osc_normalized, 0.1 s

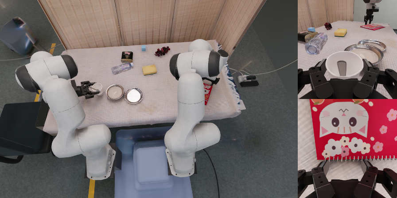R 509 -521 13, 0 0 -100, 49 87 -1, 64. L 447 313 80, 37 -89 -27, -92 -38 0, 68. Camera -193 -47 1116, 46 -1 -89, -3 -100 0

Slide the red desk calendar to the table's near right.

[0.000, 0.000, 0.000, 0.000, 0.000, 0.000, -0.50, 0.000, 0.000, 0.000, 0.000, 0.000, 0.000, -0.60]
